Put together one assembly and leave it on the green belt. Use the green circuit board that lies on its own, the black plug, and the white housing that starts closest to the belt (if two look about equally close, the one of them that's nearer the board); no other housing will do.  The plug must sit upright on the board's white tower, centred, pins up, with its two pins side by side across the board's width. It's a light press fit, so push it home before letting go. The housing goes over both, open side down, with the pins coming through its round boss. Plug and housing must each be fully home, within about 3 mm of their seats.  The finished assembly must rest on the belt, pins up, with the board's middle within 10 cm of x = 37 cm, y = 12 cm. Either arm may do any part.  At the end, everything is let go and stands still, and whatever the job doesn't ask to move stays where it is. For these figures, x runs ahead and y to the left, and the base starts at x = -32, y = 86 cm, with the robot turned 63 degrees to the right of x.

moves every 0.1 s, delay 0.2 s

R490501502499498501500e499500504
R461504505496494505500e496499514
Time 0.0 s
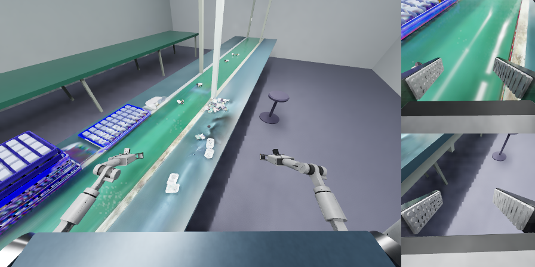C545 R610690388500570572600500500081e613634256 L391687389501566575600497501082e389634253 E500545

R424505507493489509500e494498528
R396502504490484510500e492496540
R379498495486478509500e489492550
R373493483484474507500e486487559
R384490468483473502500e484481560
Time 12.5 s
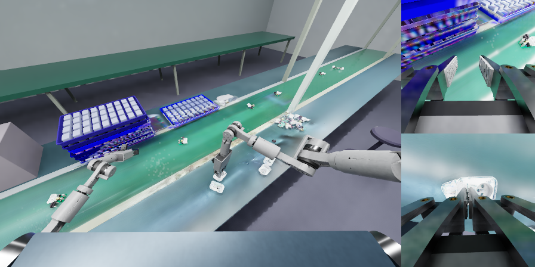C544 R525685349496600499566504575001e593606317 L391676391501566575600497501040e382631256 E500545

R500486501 L500487500
R500486501 L500487500
R500490501 L500491500
R500496501 L501496501e492497502
Le492497502
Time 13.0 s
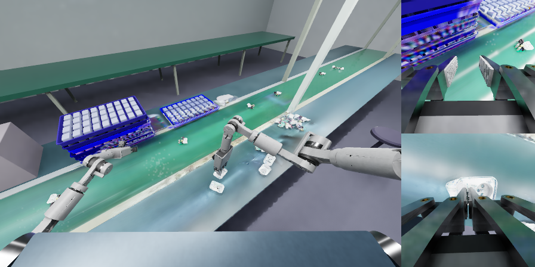C544 R525678350496600499566504575001e593604319 L391669391501566575600497501040e377630258 E500545

hold
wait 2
B504498495
B508494489
B511491485
B513489483
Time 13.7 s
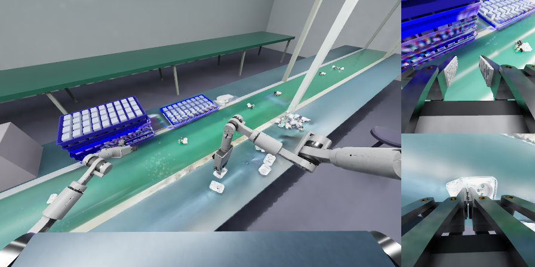C544 R525677350496600499566504575001e594603320 L391668391502566575600497500040e375629259 E500545

B513487481
B513487481
B513487481
B513487481
B513487481
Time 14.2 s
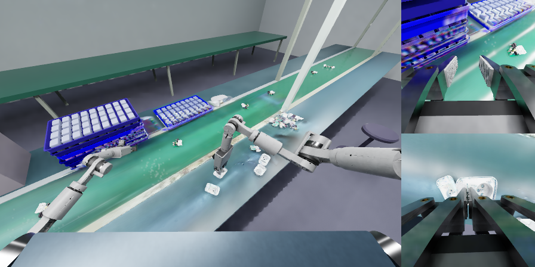C545 R524679345496600499567504574001e592605314 L391670387502566575600497499040e373630255 E500545

B513486480
B513486480
B513486480
B513487480
B513487481
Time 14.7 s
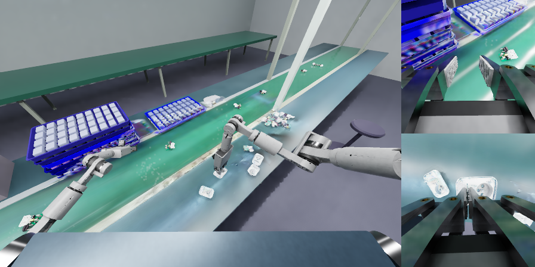C545 R527678348496600499567504574001e595604317 L393669390502566575600497499040e376630258 E500545

B512487481
B512487481
B513487481
B513487481
B513487480
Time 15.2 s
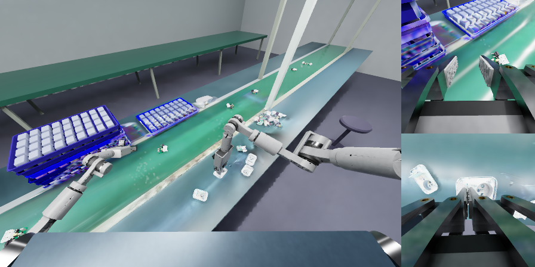C545 R526676349496600499566504575001e595602319 L392667389501566575600497501040e377628257 E500545

B513486480
B513486480
B513486481
B513487481
B513487481
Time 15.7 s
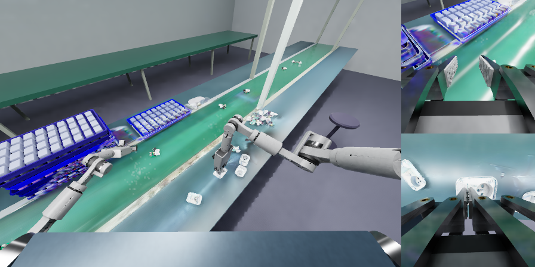C545 R526677349496600499567504574001e594603318 L393668392502566575600497499040e375628259 E500545

B513487481
B513487480
B513486480
B513487480
B513487481
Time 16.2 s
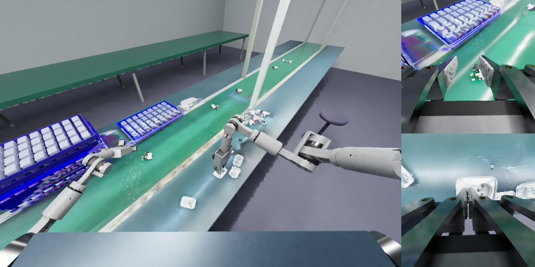C545 R522676351496600499566504575001e590602321 L388667392501566575600497500040e372628259 E500545

B513487481
B513487481
B513486481
B513486481
B513486481
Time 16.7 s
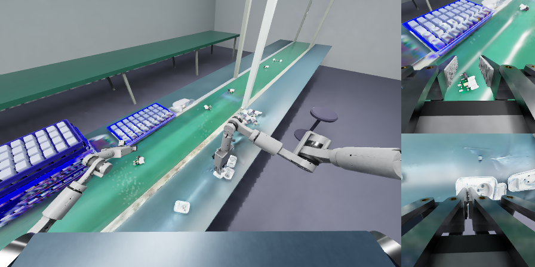C545 R529679348496600499566504575001e597605318 L395670389501566575600497501040e379631256 E500545

B513487480
B513487480
B513487480
B513487481
B513487481
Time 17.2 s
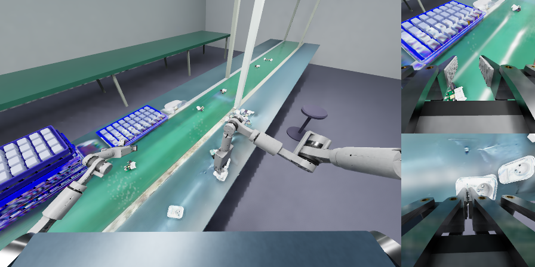C544 R526677350496600499566504575001e594603319 L392668391502566575600497500040e376629258 E500545

B513487481
B513487481
B514486480
B514486480
B514486480
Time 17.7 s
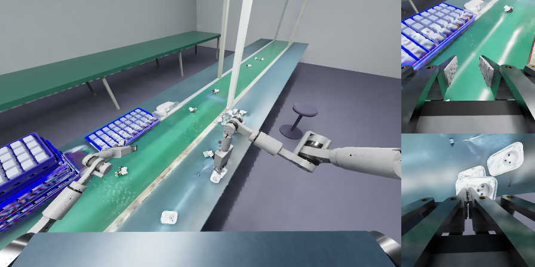C545 R527678349496600499566504575001e595604319 L394669391502566575600497500040e377630259 E500545

B513487481
B513487481
B513487481
B513487481
B513487480
